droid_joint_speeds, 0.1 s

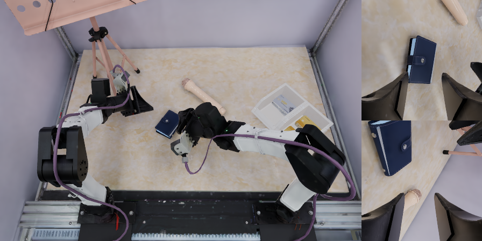R joints 49 94 52 6 -8 -99, 314 36 122, 40 70 -58, 28 51 81, 43. L joints 0 93 52 -4 44 -18, 371 183 109, 51 -69 -52, -24 -69 68, 49. Camera -158 15 962, 48 3 -87, 1 -100 -3

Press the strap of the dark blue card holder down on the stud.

done
